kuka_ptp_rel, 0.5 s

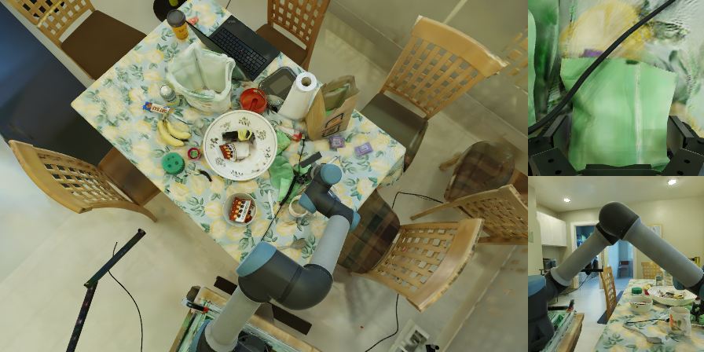R joints -189 -40 81 -137 -74 -65, 773 86 15, 16 26 -95, 84 -54 -1, 78. Camera 373 115 1387, 22 10 -97, 43 -90 0

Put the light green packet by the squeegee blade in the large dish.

PTP_REL {A1 3.50, A2 5.59, A3 -20.05, A4 24.42, A5 -21.46, A6 2.41}
GRIP(78.0)
